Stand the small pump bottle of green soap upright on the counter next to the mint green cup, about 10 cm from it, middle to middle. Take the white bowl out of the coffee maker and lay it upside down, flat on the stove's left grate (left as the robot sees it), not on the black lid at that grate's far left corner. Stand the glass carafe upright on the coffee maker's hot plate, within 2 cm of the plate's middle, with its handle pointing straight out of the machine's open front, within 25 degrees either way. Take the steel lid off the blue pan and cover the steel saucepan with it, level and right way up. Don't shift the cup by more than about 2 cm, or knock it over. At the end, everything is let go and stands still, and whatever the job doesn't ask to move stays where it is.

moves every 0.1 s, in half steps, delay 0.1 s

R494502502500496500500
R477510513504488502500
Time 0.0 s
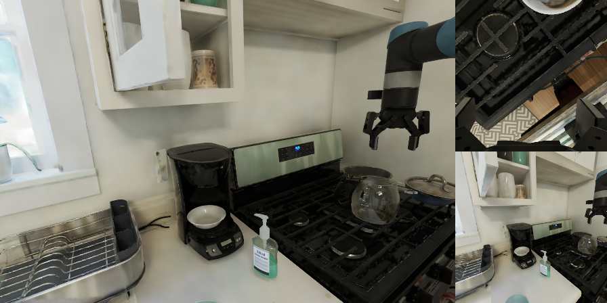C514 R611540397498600497598501482085

R451522525508476501500
R420534535513464503500
R391546535515452503500
R365554528518444506500
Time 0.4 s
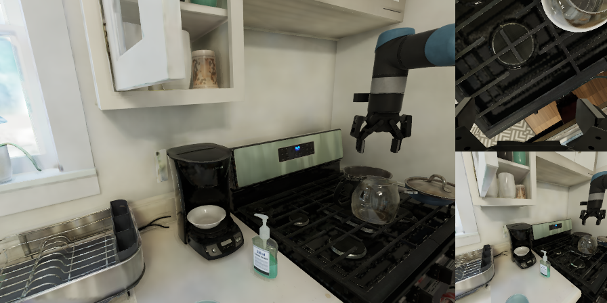C514 R601543402497600503600503498085

R345562513521438506500
R329568493521434506500
R320572469522430508500
R318574448520432509500
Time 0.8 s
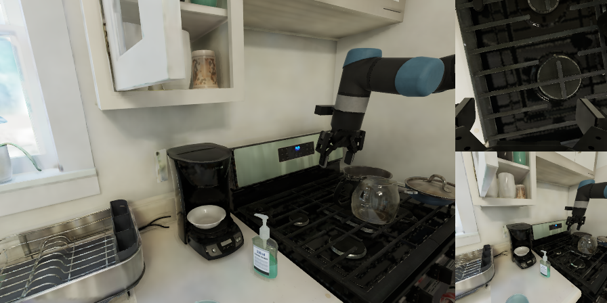C514 R573553404489598514593504538085

R327570427520434509500
R344566414518440509500
R366560406516446507500
R392552410512454508500
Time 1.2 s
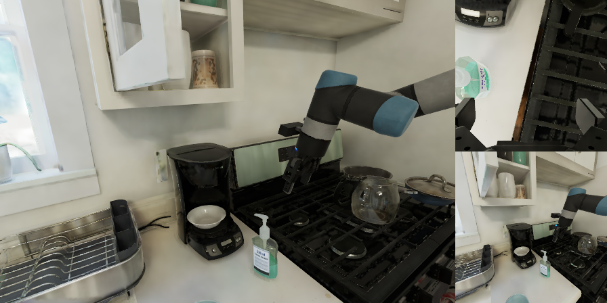C514 R542564392476595521570502572085

R422542424509466505500
R455528449505478503500
R483518476502492499500
R498510491
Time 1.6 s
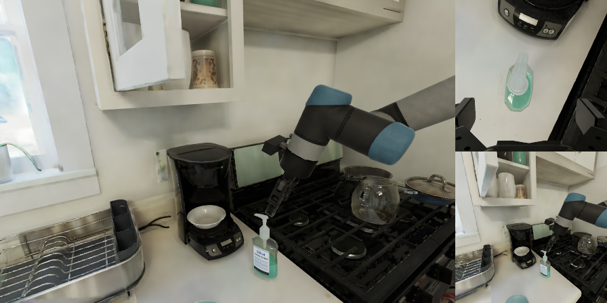C514 R528570380468592521554500584085

R503508497
R503506497
R503506497
R503506497
R503504497
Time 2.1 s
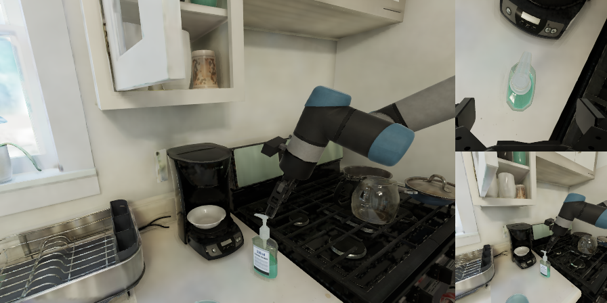C514 R528571380469593521554500584085

R502504499
hold
hold
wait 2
R496512501500500500488
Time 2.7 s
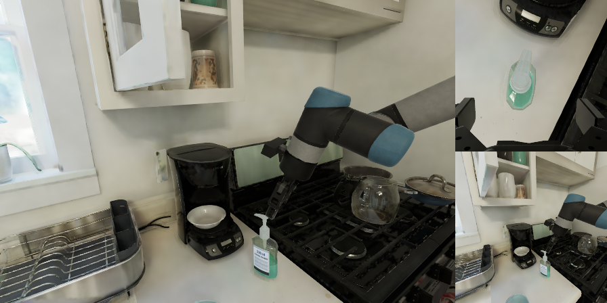C514 R528571379469593520554500584085

R491522502500500500488
R488530502500500500489
R488530502
R488532502
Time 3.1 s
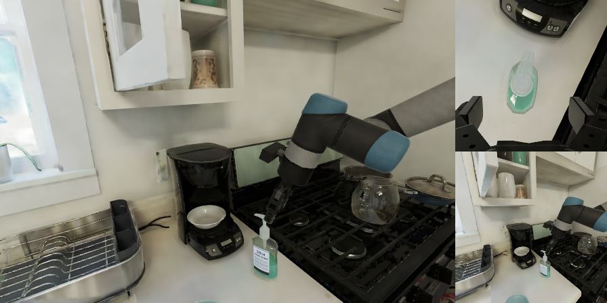C514 R527575380469593520554500584073

R487532503
R488528502
R490526503500500500495
R490528503500500500495
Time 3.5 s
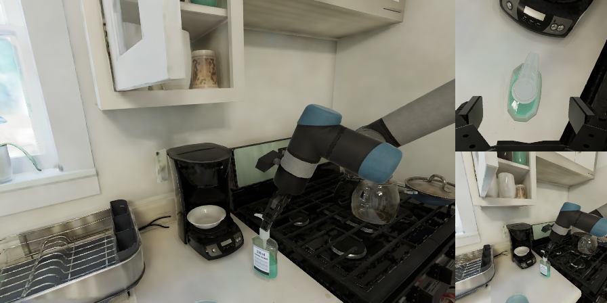C514 R525580380469593520554500584073

R489530506501500502495
R489530506
R489530506
R488530507
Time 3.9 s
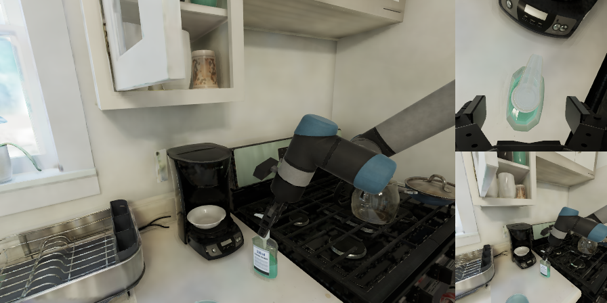C514 R523585381468593520554500584068

R489530506
R491526505
R495514504
R497504503
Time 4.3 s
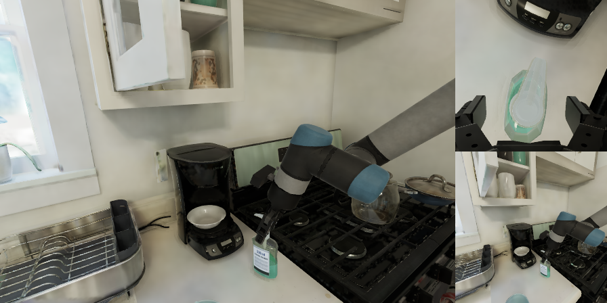C514 R521590382469593520554500584068

hold
hold
R498500501500500500460
R498500501500500500460
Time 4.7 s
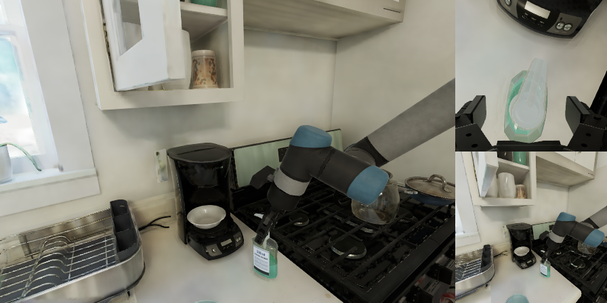C514 R521591382469593520554500584067

R498500501500500500460
R498498501500500500460
R498498501500500500465
R500498500500500500475
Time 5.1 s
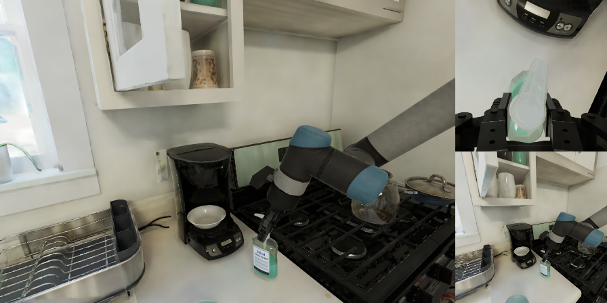C514 R521591382469593520554500584025

R500500500500500500475
R500500500500500500475
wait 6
R500486500
R500472500
R482452484
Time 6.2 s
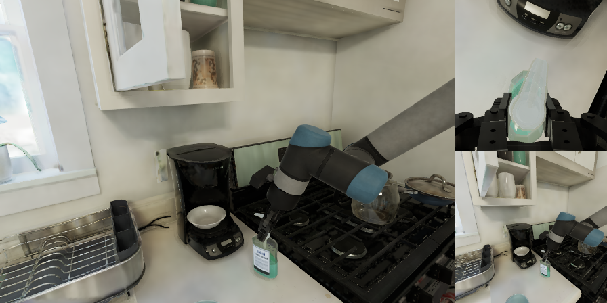C514 R521590382469593520554500584025

R461440468
R466454471
R484476487
R500496500
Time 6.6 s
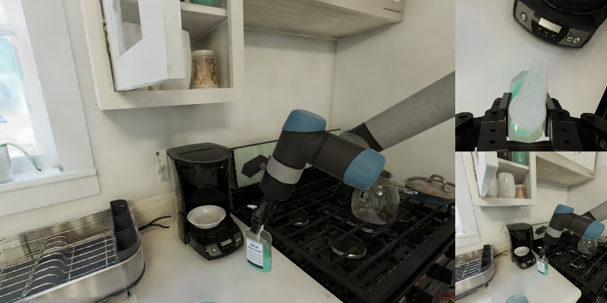C514 R516582378469593520554500584025

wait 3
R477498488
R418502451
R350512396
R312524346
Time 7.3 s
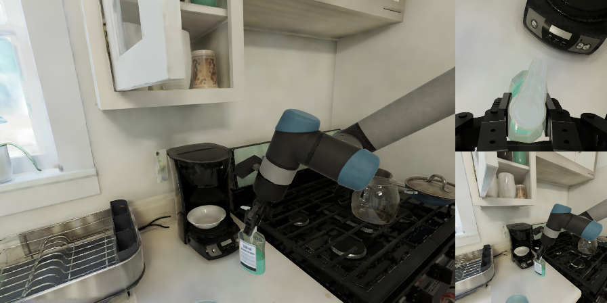C514 R508582373468593520554500584025

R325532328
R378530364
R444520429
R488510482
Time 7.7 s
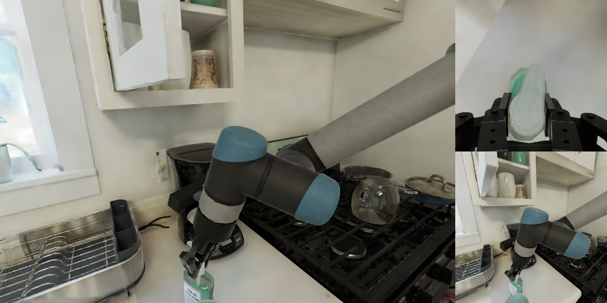C514 R480586347468593520554500584025

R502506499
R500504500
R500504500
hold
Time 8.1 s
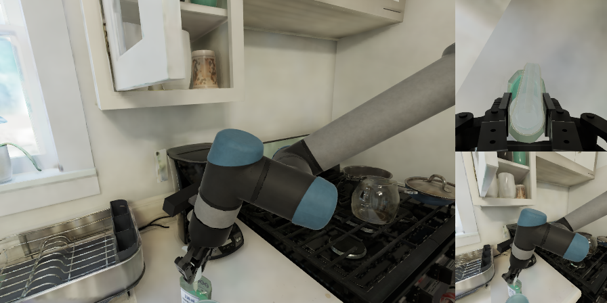C514 R479586346468593520554500584025

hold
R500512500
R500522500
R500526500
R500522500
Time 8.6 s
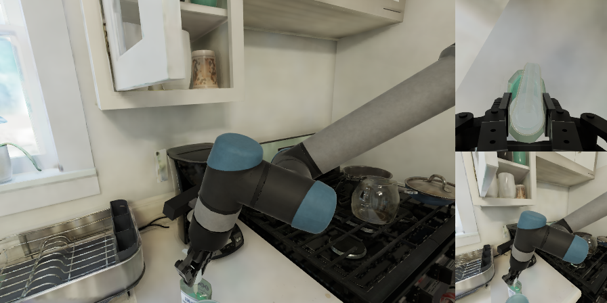C514 R479588346469593520554500584025

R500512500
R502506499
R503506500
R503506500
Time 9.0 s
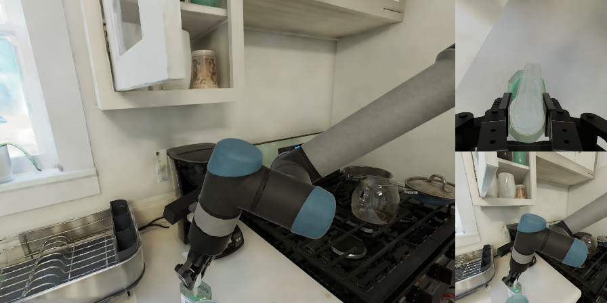C514 R479590346468593520554500584025

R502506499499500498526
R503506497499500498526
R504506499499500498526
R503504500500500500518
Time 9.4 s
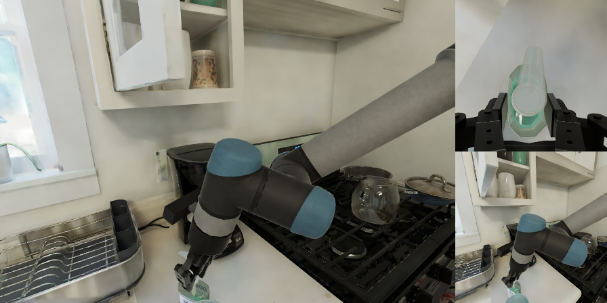C514 R479590346469593520554500584039

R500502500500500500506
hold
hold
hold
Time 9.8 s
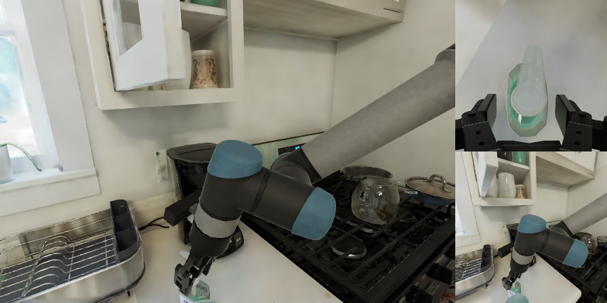C514 R479591346469593520554500584051

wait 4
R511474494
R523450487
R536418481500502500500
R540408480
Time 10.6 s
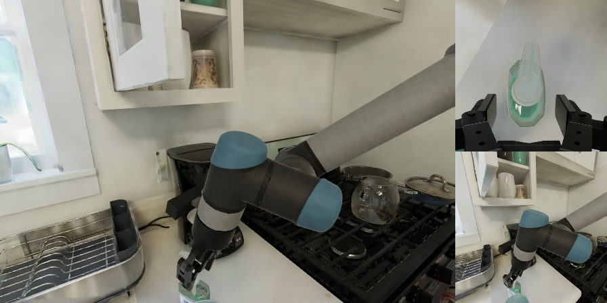C514 R482585345469593520554500584051

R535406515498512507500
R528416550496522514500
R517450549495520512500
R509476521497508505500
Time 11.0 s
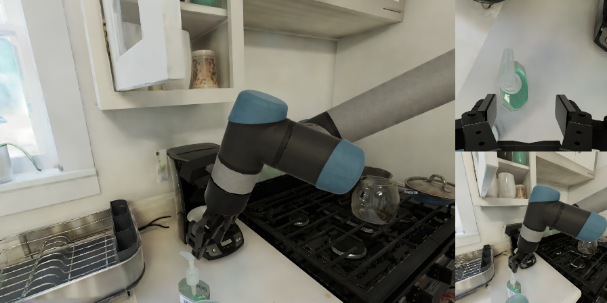C514 R487570348466592521561504579051

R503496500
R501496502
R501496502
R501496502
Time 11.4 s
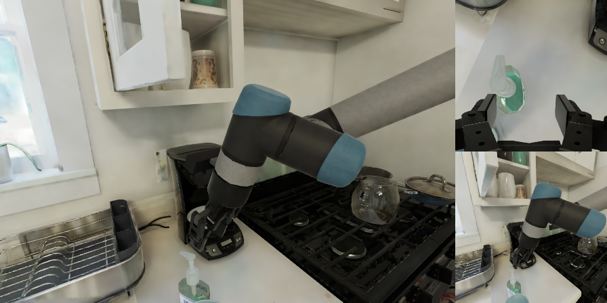C514 R488569349466592521562506578051

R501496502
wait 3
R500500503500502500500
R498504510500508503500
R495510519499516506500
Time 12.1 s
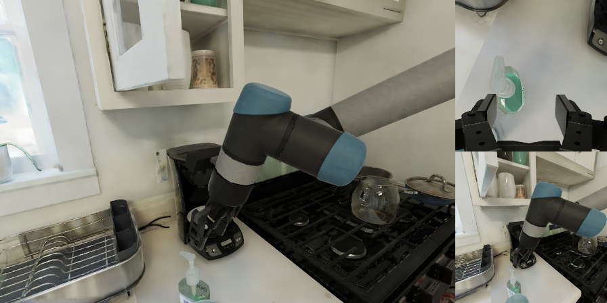C514 R488569350466591521563506578051

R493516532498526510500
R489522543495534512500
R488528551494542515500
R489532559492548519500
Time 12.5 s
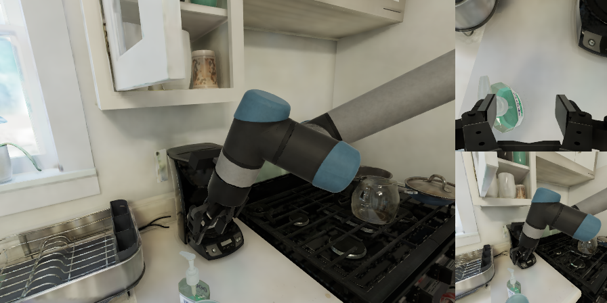C514 R486571356463590525574512566051

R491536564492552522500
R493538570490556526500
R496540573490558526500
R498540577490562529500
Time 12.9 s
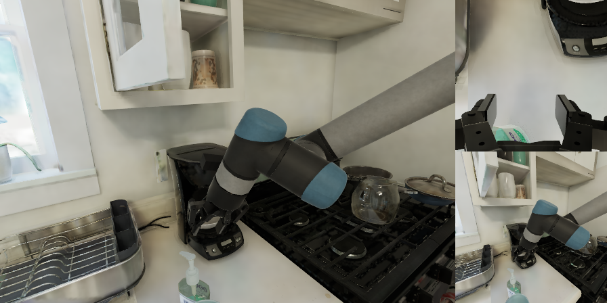C514 R485576367460585534589527537051

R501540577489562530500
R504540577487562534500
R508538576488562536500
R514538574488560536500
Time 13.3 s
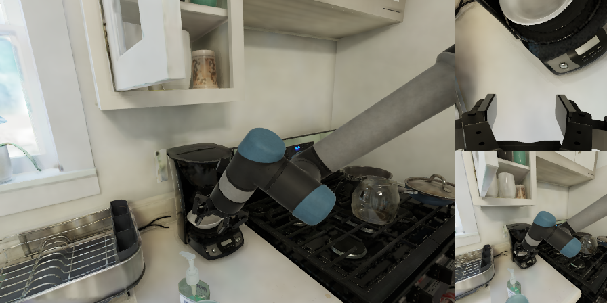C514 R485581381458580544588547499051

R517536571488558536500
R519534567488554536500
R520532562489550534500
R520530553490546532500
